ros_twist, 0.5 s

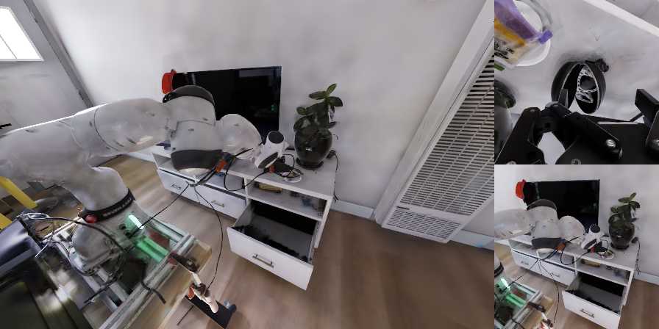R 690 -290 578, 54 27 -80, -43 90 1, 84. Camera -98 -589 1121, 72 44 -54, 48 -87 -7

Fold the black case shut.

twist: {linear: {x: -0.004, y: 0.000, z: -0.056}, angular: {x: 0.18, y: -0.32, z: -0.04}}
gripper: {position: 0.084}
